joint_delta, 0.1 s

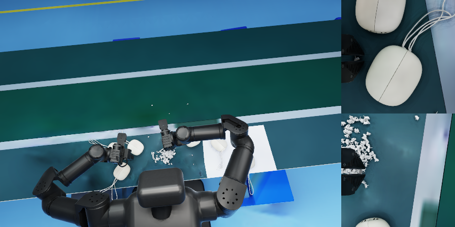R joints -77 -36 101 -116 -153 11 -75, 314 -51 49, 0 -1 -100, 14 -99 1, 9. L joints -36 67 -58 -122 138 46 75, 285 212 14, 0 -1 -100, -18 -98 1, 11. Camera 51 -48 1270, 37 -2 -93, -11 -99 -2

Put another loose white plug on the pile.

R515506509474516473496491 L499500500500500501499489
